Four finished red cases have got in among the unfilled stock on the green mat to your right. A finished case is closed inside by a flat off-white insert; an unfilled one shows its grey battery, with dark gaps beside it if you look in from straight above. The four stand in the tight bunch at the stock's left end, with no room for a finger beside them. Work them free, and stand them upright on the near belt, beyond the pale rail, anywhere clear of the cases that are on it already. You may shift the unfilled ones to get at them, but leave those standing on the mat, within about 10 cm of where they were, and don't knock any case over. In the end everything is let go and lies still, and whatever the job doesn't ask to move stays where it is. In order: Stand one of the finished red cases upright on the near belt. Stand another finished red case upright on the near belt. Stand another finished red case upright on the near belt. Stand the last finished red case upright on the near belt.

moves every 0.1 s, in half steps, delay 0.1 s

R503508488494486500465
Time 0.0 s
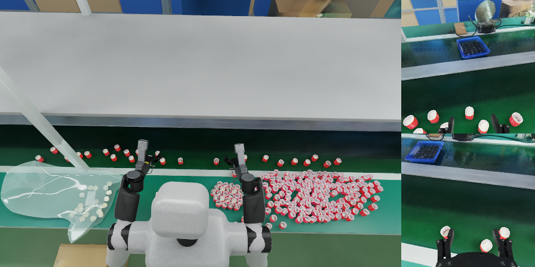C556 R542791406488557581599501515070e558786280 L433789410512555583599502484071e409784283

R506514476486470497465
R522518474483468491477
R522516476485468491494
R520516477487466491500
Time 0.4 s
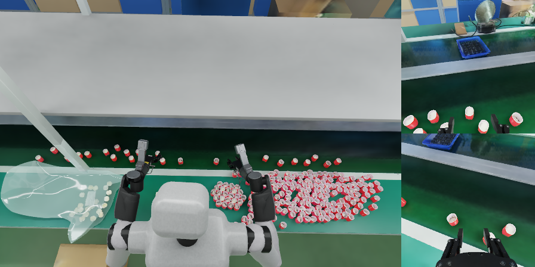C556 R542794402474564573595502532037e570782281 L433789410512555583599502484071e409784283

R522516478487466489500
R520516477487466487500
R516516477487466487500e586420525
R516516477487466487500e578418528
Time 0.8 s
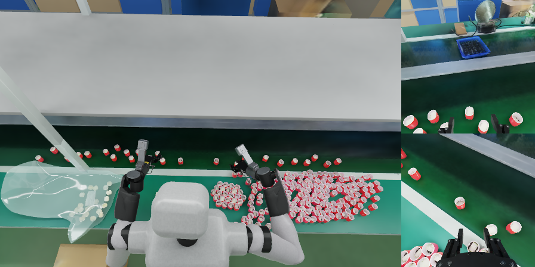C556 R544797396460573555582502558037e590769284 L433789410512555583599502484071e409784283

R520518477487466485500
R518516479489466485500
R517514481489466485500
R515512483489466485500
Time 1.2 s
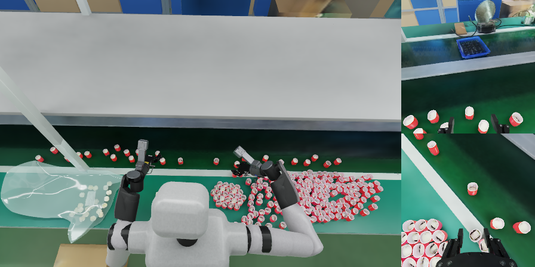C556 R545801391454581537564501577037e602755290 L433789410512555583599502484071e409784283

R515510485493468483500
R513508487495468484500
R511508485493466485500
R511506487493466485500
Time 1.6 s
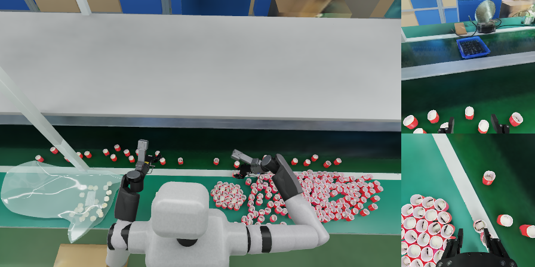C556 R547804386456588520543501590037e606747297 L433789410512555583599502484071e409784283

R511506489495466484500e505470537
R507506488497466484500e505470535
R511506489499466482500
R509504489499466484500
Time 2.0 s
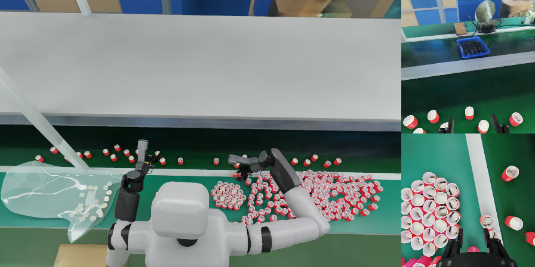C556 R549806382464593506519501598037e606742305 L433789410512555583599502484071e409784283

R505506488499466486500
R505506490501466484500e502470530
R505506488501466484500e504456530
R509504491503464482500
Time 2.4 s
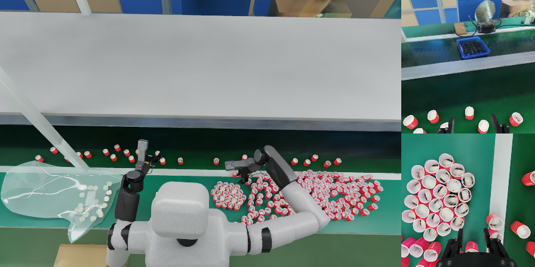C556 R550808379474597497493501600037e606739310 L433789410512555583599502484071e409784283

R509502493505464482500
R505502490505464484500
R505504490505466484500
R502500494503480490500
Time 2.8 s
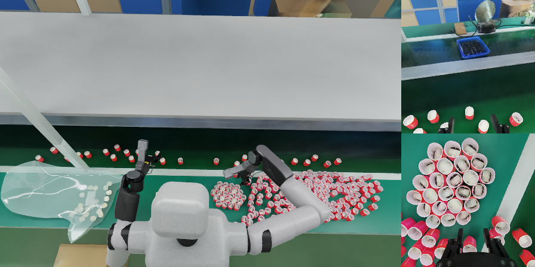C556 R552809377485599495471500596037e606733314 L433789410512555583599502484071e409784283

R500500494505478490500
R503504492507470486500
R501506488507466486500e499478510
R503504490507464486500
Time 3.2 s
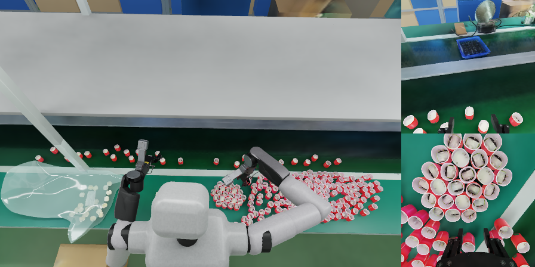C556 R553811375496600498451500587037e606730316 L433789410512555583599502484071e409784283

R502498498505478492500
R500498498
hold
hold
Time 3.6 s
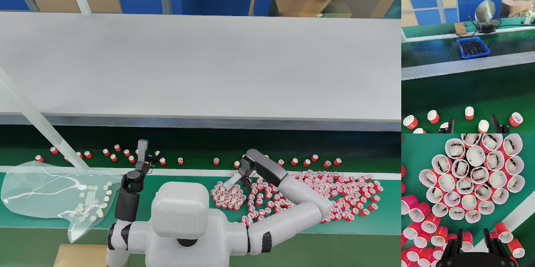C556 R553811374501600500440501580037e606728317 L433789410512555583599502484071e409784283

hold
R496514498500484500500
R492530495500468500500
R494542496500480500500
R498548498
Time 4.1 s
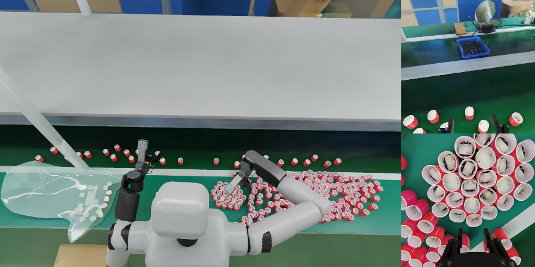C556 R552814374501600501430500571037e605728317 L433789410512555583599502484071e409784283

R496534494e495492512
R493520489e497484512
R487504489
R477500482
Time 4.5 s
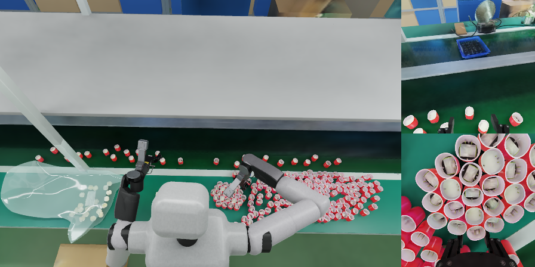C556 R551820373501600500430501571037e605728319 L433789410512555583599502484071e409784283

R483500487
R485500485
R485500483e499486508
R483502481e497482510
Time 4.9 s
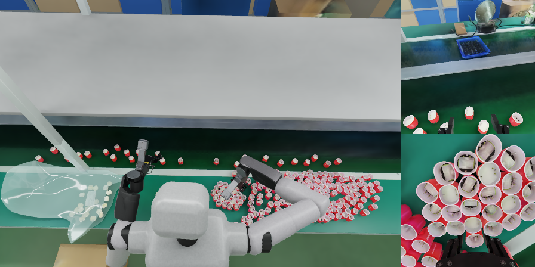C556 R548820370501600501430500571037e605728319 L433789410512555583599502484071e409784283

R490498493
R490498495
R489498491
R487500489
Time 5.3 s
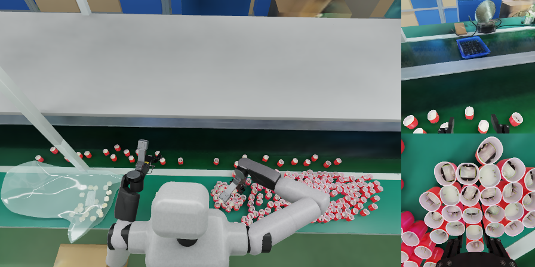C556 R546820367501600501430500571036e604726320 L433789410512555583599502484071e409784283

R487500489e497486508
R489502489e497484510
R494498496
hold
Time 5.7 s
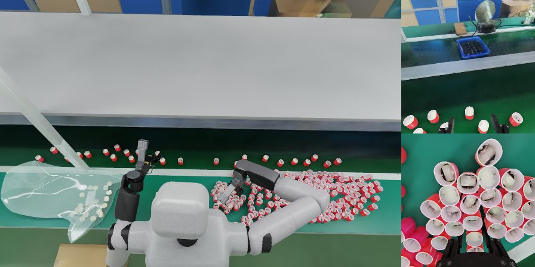C556 R544820365501600500430501571036e604724321 L433789410512555583599502484071e409784283

hold
hold
hold
R498500500500500500481
R500500500500500500481
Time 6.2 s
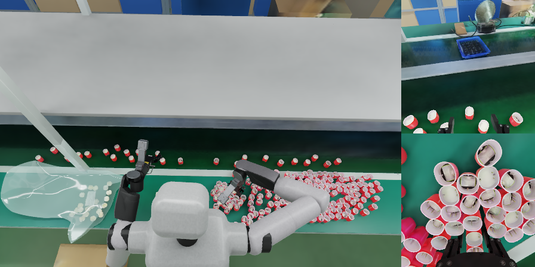C556 R544820365501600501430500571033e604724321 L433789410512555583599502484071e409784283

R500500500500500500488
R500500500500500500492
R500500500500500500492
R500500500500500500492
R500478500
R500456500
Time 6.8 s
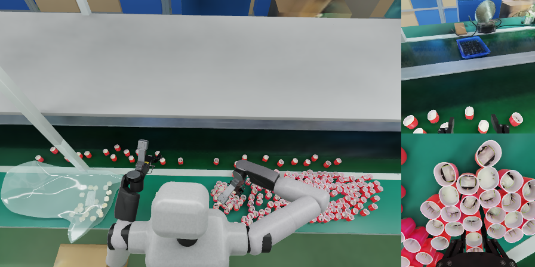C556 R544820365501600500430501571026e604723321 L433789410512555583599502484071e409784283

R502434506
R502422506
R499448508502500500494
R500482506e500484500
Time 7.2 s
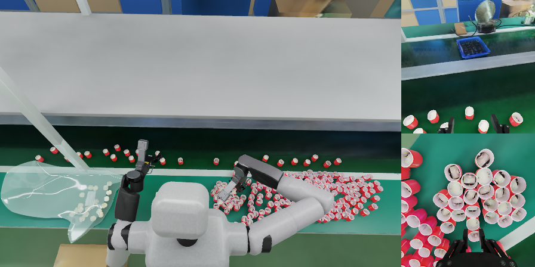C556 R544808365501600500430501571018e606720319 L433789410512555583599502484071e409784283

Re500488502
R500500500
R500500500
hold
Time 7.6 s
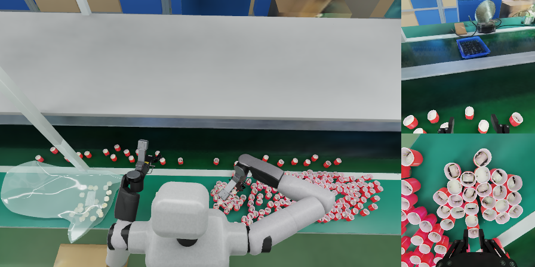C556 R544807365501600500430501571018e606718319 L433789410512555583599502484071e409784283

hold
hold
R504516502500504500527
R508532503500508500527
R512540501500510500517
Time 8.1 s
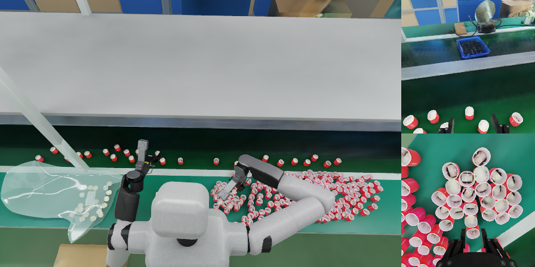C556 R544808366501600501431500572034e606719319 L433789410512555583599502484071e409784283

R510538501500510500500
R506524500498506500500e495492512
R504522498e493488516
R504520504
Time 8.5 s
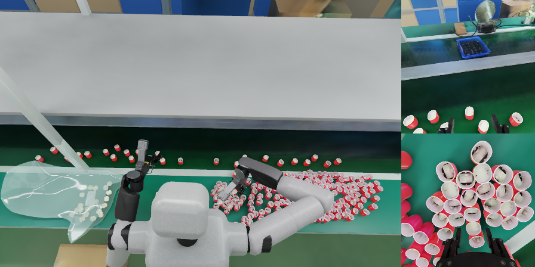C556 R545815365500600500435500576043e605719320 L433789410512555583599502484071e409784283

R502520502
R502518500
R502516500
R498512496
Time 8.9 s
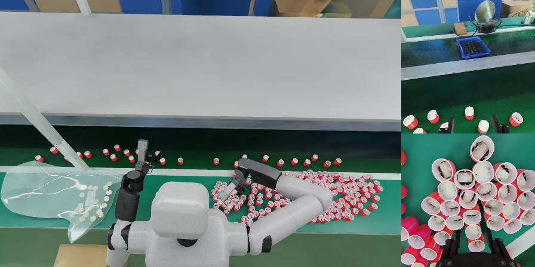C556 R546818366500600501434500575043e604719321 L433789410512555583599502484071e409784283

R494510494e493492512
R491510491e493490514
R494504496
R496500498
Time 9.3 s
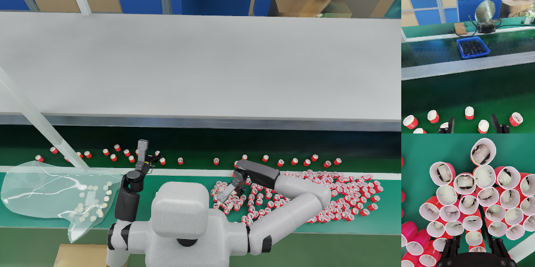C556 R545820365501600500435500576043e604718323 L433789410512555583599502484071e409784283

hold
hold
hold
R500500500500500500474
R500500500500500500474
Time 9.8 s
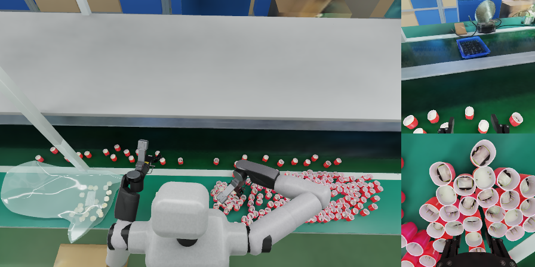C556 R544820365501600500435500576039e603718323 L433789410512555583599502484071e409784283

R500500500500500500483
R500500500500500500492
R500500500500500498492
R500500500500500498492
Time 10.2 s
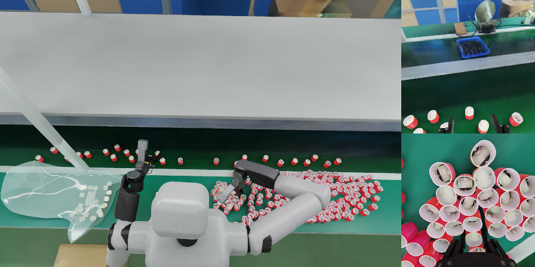C556 R544820365501600500435500576026e604718323 L433789410512555583599502484071e409784283

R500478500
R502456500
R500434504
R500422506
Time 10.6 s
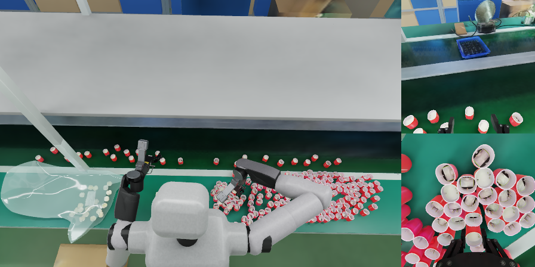C556 R544815364502600499435502576026e604716322 L433789410512555583599502484071e409784283

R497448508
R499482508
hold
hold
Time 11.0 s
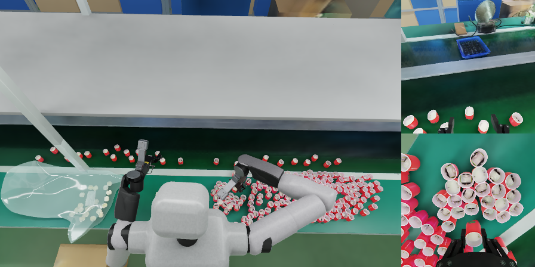C556 R544807365501600500434501576026e605714321 L433789410512555583599502484071e409784283

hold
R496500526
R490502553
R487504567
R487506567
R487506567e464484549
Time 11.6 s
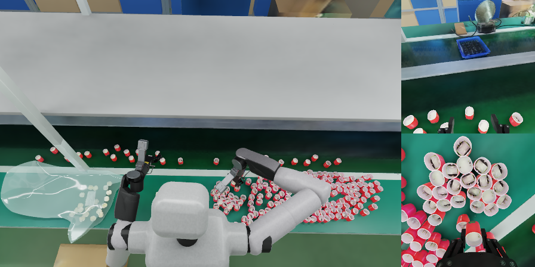C556 R543807374502600500434501576026e601713327 L433789410512555583599502484071e409784283

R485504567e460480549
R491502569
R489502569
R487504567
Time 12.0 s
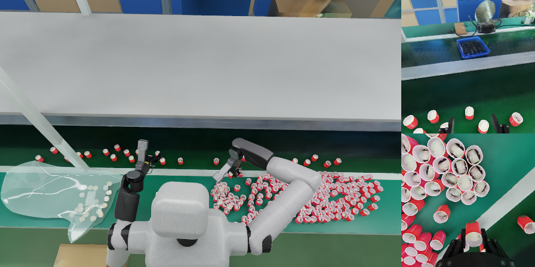C556 R540808387501600500434501575026e593712336 L433789410512555583599502484071e409784283

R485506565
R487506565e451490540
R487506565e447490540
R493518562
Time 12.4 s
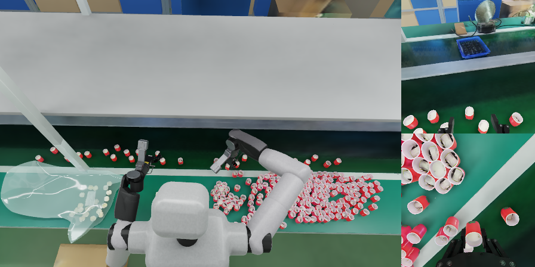C556 R537809400501600500434501576026e585712344 L433789410512555583599502484071e409784283

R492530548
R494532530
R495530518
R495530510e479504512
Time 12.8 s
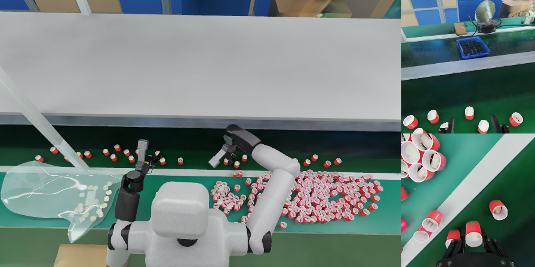C556 R536814409501600501434501576026e578714349 L433789410512555583599502484071e409784283

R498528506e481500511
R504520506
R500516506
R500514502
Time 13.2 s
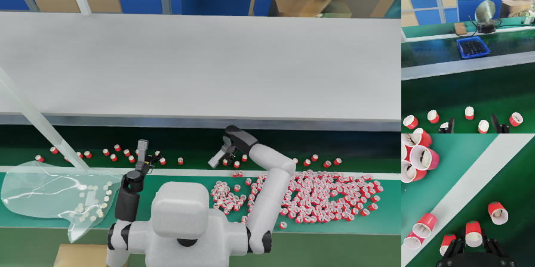C556 R535818410501600500435501576026e574715351 L433789410512555583599502484071e409784283

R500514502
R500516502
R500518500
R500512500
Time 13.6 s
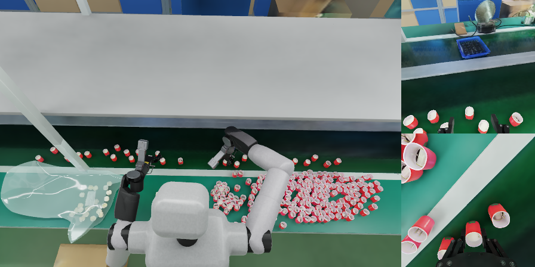C556 R535821411501600500435501576026e573716351 L433789410512555583599502484071e409784283

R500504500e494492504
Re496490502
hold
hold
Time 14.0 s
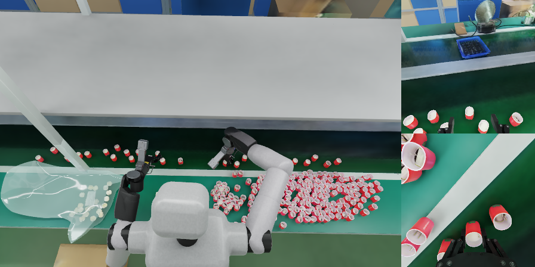C556 R535822411501600500435501576026e573716352 L433789410512555583599502484071e409784283

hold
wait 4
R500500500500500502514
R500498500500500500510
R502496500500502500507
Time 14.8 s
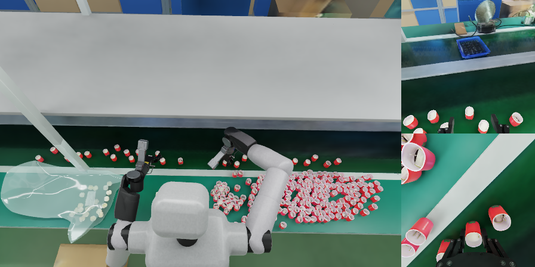C556 R535822411501600500434500575032e573716352 L433789410512555583599502484071e409784283

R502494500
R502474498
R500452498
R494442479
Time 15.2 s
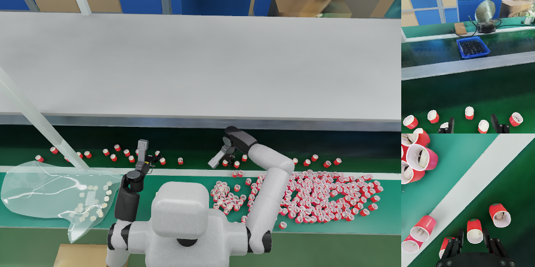C556 R536819410501600500435501576035e574714351 L433789410512555583599502484071e409784283

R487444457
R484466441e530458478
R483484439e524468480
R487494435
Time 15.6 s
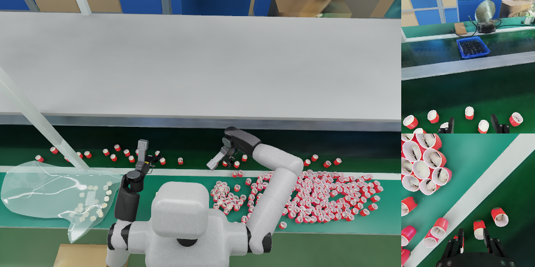C556 R533810401501600500435500576035e579707347 L433789410512555583599502484071e409784283

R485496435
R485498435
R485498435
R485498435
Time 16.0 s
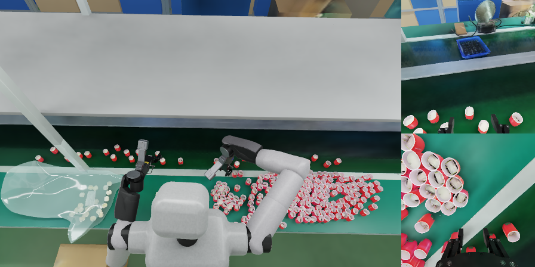C556 R530810388501600500435500576035e584704344 L433789410512555583599502484071e409784283

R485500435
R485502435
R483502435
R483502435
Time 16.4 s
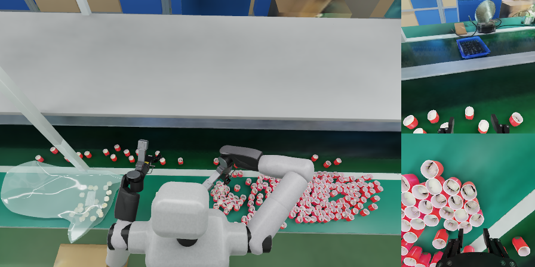C556 R527810375501600501435500576035e587703341 L433789410512555583599502484071e409784283

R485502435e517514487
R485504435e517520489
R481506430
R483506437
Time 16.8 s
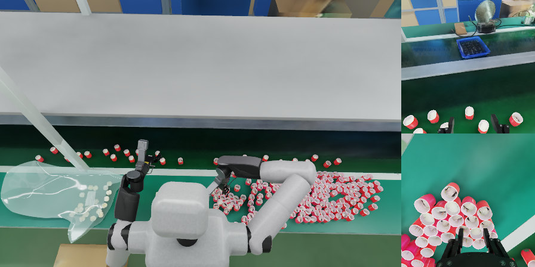C556 R524811363502600501435500576035e590705339 L433789410512555583599502484071e409784283

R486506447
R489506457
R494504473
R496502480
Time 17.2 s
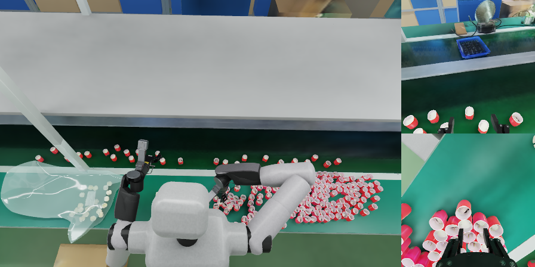C556 R521812353501600501435500576035e590707339 L433789410512555583599502484071e409784283

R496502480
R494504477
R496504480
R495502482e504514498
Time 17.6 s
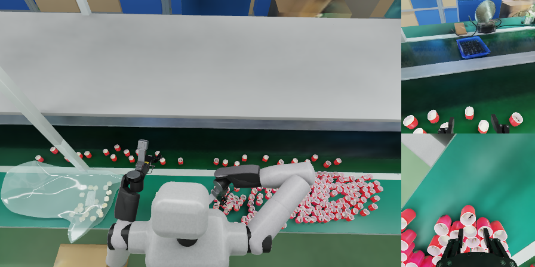C556 R521812350501600501435500576035e590707339 L433789410512555583599502484071e409784283

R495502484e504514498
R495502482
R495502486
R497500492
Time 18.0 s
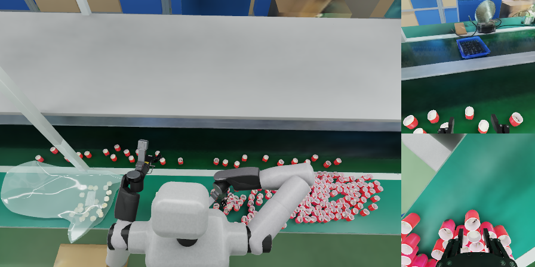C556 R520813347501600500435501576035e591709339 L433789410512555583599502484071e409784283

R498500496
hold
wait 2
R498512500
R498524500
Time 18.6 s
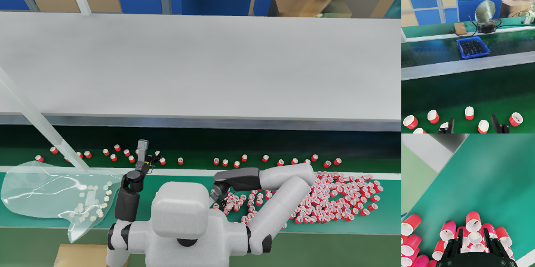C556 R520813346501600501435500576035e591710339 L433789410512555583599502484071e409784283

R500534498
R500534498
R502522498
R504514502
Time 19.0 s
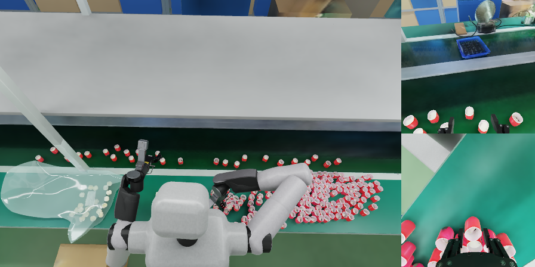C556 R519818346501600501435500576035e589712340 L433789410512555583599502484071e409784283

R504510506
R505506508
R507504511
R511502513
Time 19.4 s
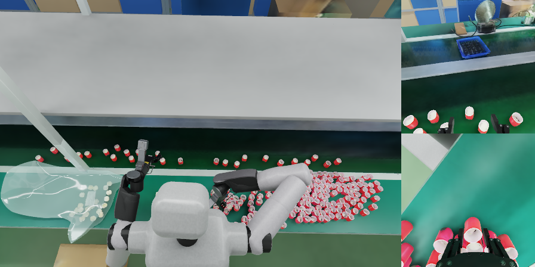C556 R520820347501600500435500576035e589713340 L433789410512555583599502484071e409784283

R513500515e513506489
R513500515e513508489
R509500511
R509500509
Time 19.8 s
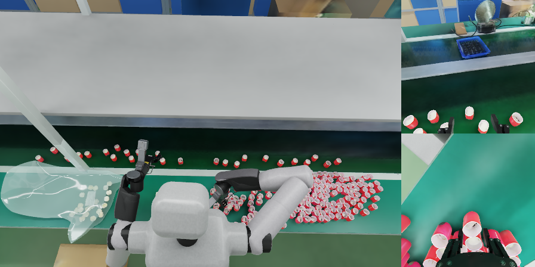C556 R522820349501600500435500576035e591714339 L433789410512555583599502484071e409784283

R507500509
R506500504
hold
hold
